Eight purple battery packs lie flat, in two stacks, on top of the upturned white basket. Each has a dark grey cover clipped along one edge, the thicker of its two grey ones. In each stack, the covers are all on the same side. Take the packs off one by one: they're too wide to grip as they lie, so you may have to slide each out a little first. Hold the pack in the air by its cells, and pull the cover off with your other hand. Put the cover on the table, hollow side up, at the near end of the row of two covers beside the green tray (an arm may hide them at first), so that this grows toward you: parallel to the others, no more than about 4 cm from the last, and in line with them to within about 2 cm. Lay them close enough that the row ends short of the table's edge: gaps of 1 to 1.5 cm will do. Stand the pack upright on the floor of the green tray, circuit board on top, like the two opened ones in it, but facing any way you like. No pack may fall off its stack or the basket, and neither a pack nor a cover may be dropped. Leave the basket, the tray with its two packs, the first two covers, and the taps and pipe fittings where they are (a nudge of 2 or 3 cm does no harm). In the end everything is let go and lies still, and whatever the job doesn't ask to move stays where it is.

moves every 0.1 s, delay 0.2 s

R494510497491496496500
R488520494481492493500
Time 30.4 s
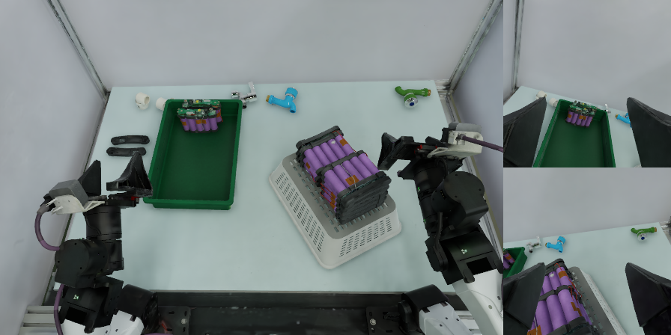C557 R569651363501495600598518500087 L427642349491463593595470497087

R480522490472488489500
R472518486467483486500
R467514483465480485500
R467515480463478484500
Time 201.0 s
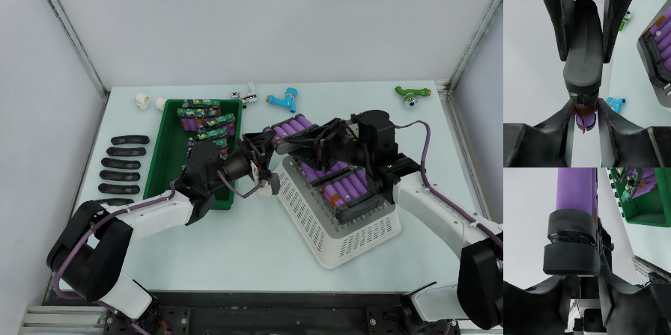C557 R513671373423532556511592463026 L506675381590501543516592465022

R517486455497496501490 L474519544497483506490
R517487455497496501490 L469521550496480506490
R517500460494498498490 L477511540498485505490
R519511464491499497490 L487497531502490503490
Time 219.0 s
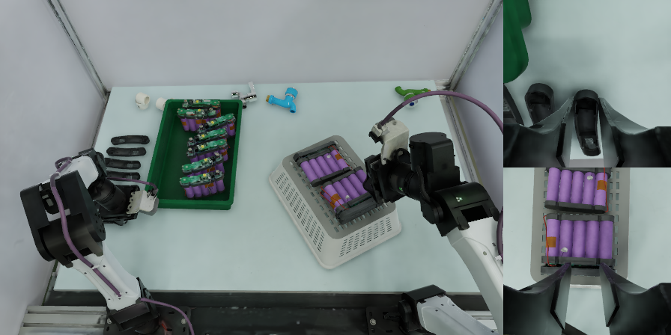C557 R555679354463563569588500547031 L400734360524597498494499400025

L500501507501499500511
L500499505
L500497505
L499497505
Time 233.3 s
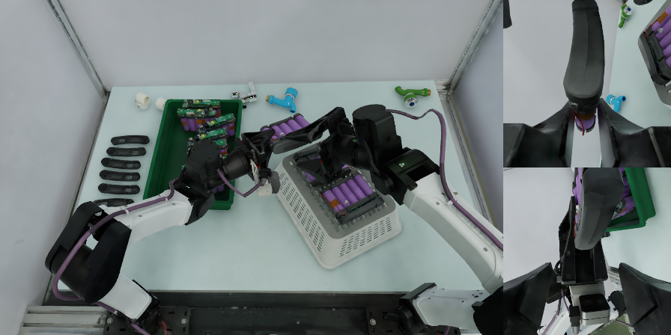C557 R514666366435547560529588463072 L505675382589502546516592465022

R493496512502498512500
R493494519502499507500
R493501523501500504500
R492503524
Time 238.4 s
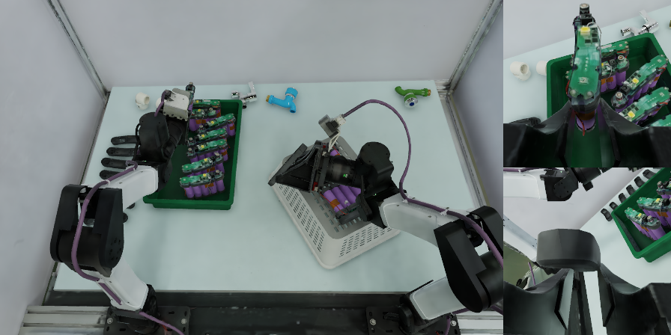C557 R504678359403496523515563576026 L440693418513523596597518483022

R482523516547480493490 L485500502495492490490
R485519515537484494490 L497507498495497494490
R487516513527488495490 L500510497495499496490
R492514506514493495490 L500507498497499497490
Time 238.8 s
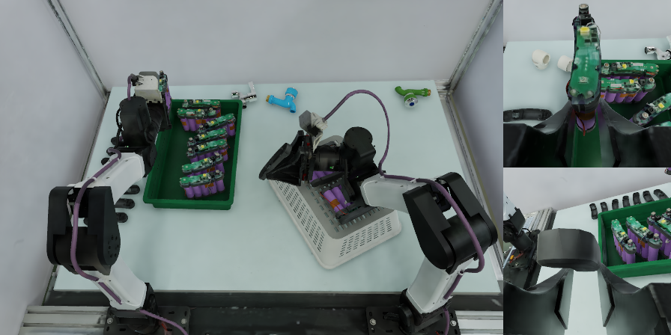C557 R498683366400496501501520598026 L429688421501525597600503498022

R496513500506496496490 L500505499
R498513497499498496490 L501503500
R499513496496499496490
R499512496495499497490
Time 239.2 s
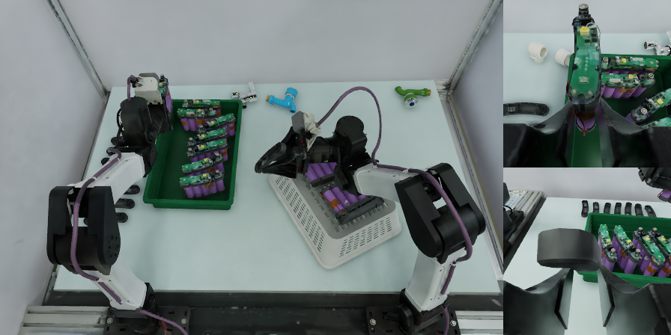C557 R496684370400498494494498600026 L429690421501528596600500499022

R499511497494500497490
R499510497495500497490
R499509497495500497490
R499507498496500498490
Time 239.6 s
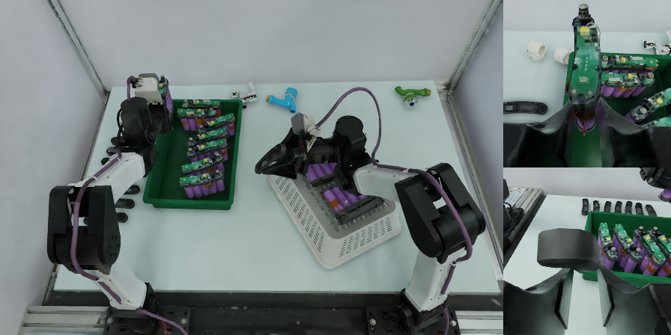C557 R496685369400499493493498600026 L429690421501528596600499499022

R499504498
R499502498
R499501499
hold
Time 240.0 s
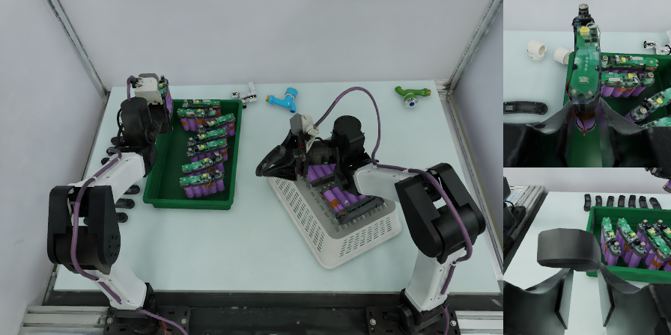C557 R496687369400501493493502600026 L429690421501528596600499499022

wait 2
L498502498502500501490
L496505496503499500490
L496515496504499500490
L497527496504500500490
L497541495
L497549496
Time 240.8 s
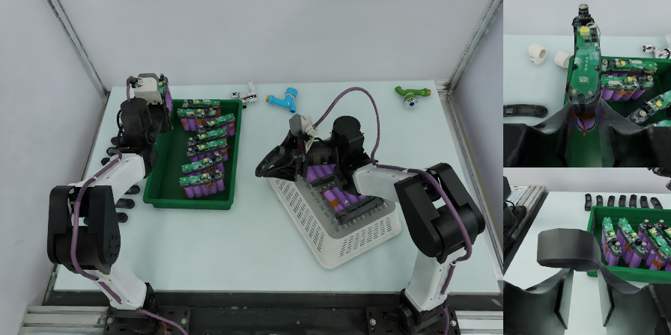C557 R496687369400501493493502600026 L429690421501525597600499499022

L496549496
L496545496
L496539496
L496536495503499501490
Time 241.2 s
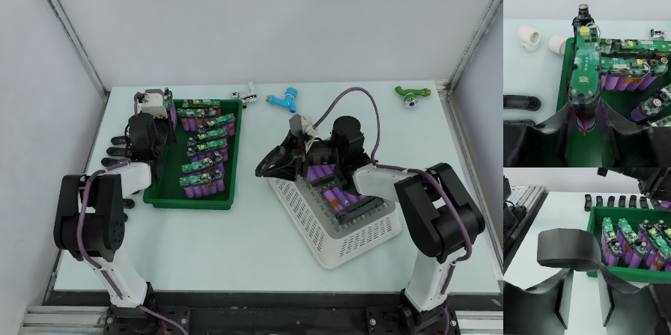C557 R496687369400501493493501600026 L429704421501527596600499499022

L496532494
L496528494502499501490
L496524493
L496522493
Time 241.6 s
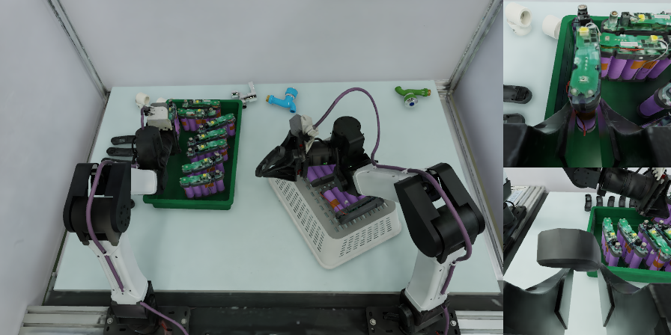C557 R496687369400501493493502600026 L429716421501528596600499499022

L496523492501500500490
L496526492
L496523490498500501490
L496523487496499501490
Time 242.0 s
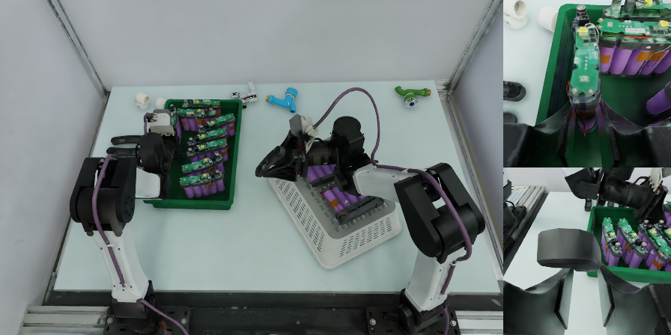C557 R496687369400501493493502600026 L429721422501525597600499499021

L496520485494499501514
L495519485493499501510
L496519485493500501509
L496525483491500501500
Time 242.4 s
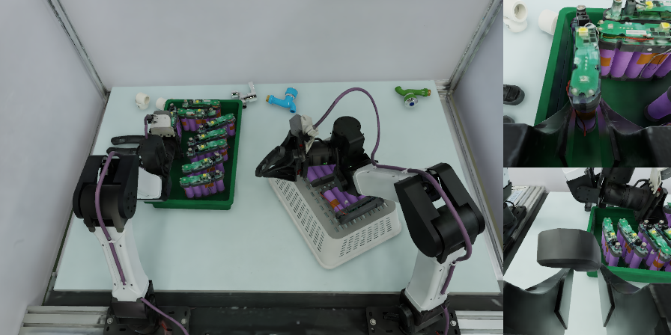C557 R496687369400501493493502600026 L429720423501521598600499499026

L496523474486500501500
L496519467483500501500
L496502461480500501500
L496489458478500501500
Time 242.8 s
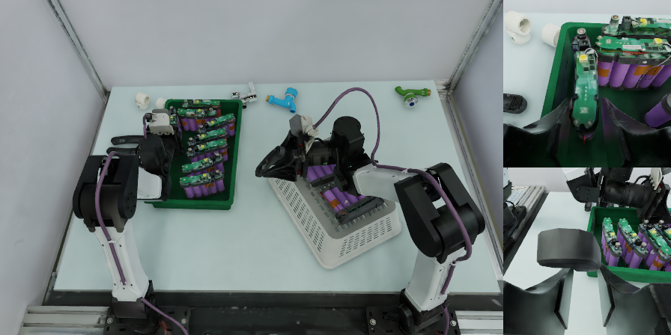C557 R496687369400501493493502600026 L429717423501517598600499499031

L499478458477502502500
L502476460476504502500
L524485455477518505540
L545494448478531508540
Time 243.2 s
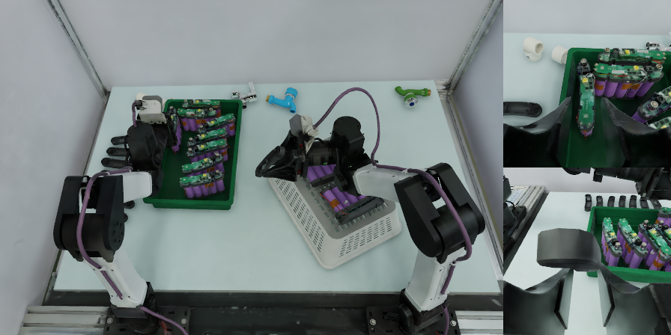C557 R496687369400501493493502600026 L429697419501516599600499499031

L564512436476544511538
L575522431476551513511
L581524428476554514507
L581524424477555514500
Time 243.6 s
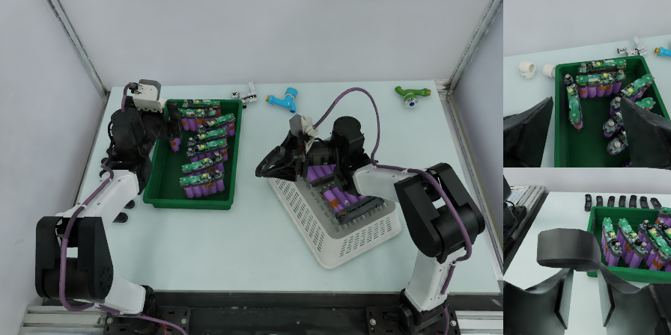C557 R496687369400501493493502600026 L438678409521518596597505478076

L578522422477555514500
L574519419478554514500
L570518418478554514500
L567518416478553514500
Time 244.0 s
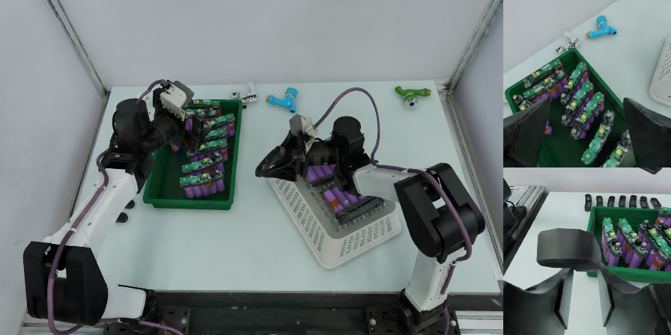C557 R496687369400501493493502600026 L463669394564528572570516431079

L563519418478551514500
L559522421477549516500
L549525432478542515500
L539524443480535514500
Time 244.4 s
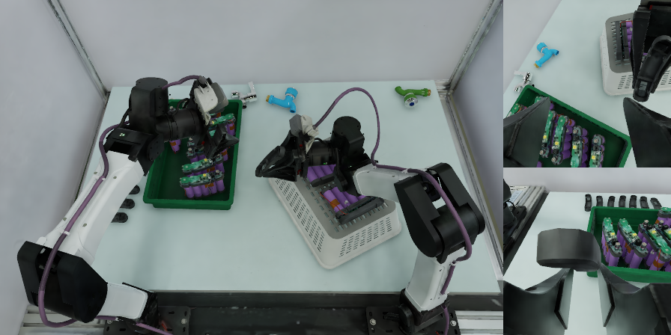C557 R496687369400501493493502600026 L482659380584535541535522409079

L528531460483522511500
L522536474485512508500
L519543479484506507500
L518545483484504507500
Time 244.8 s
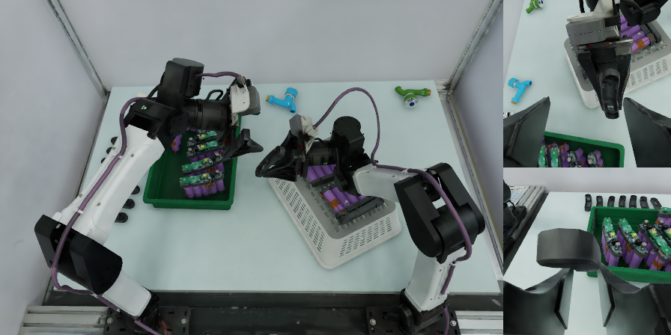C557 R496687369400501493493502600026 L497655372590542516506524403079

L518550485483502508500
L517555486482501509500
L507556488482499511500
L497556489482497513500
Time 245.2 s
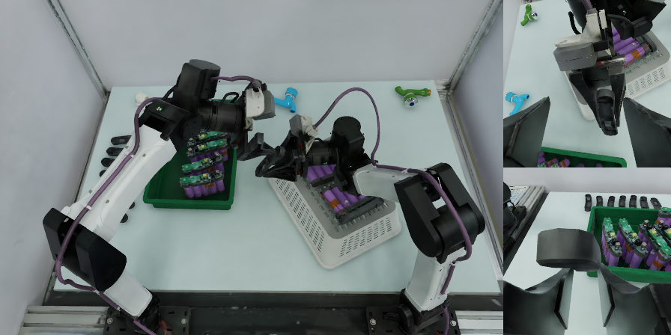C557 R496687369400501493493502600026 L505656371591540512501526403079

L491553489483497513500
L490551486483498512500
L491550484482499511500
L492549483482500511500
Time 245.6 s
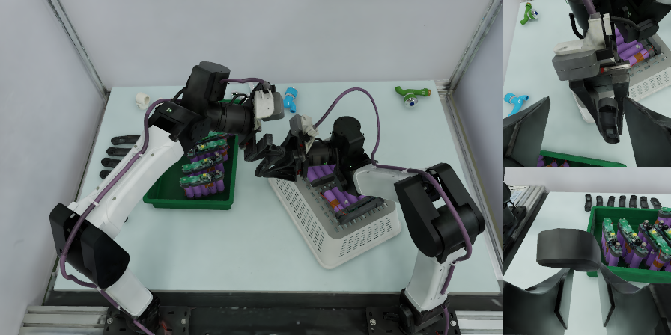C557 R496687369400501493493502600026 L507658372590541514503526404079

L492547483482500510500
L492546483482500510500
L492543483483500510500
L493535485486501509500
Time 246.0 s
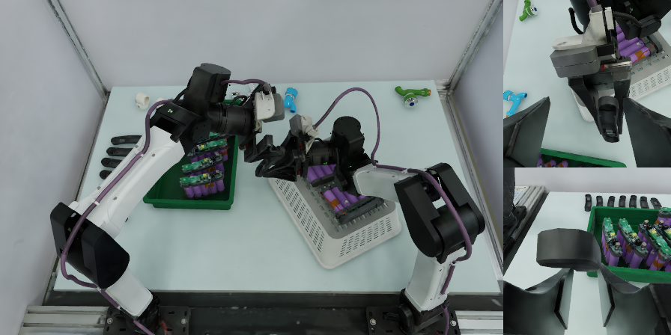C557 R496687369400501493493502600026 L507662372589543513503523403079

L494523487489501507500
L495513489493501504500
L496507492496501503500
L498503495
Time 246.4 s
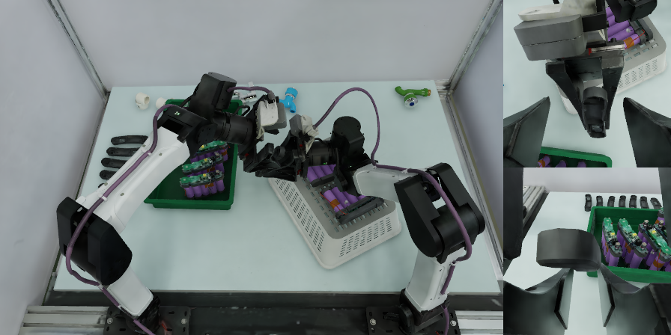C557 R496687369400501493493502600026 L506669370586550509502514401079

L499499497
L500497499
L501496501
L501495501
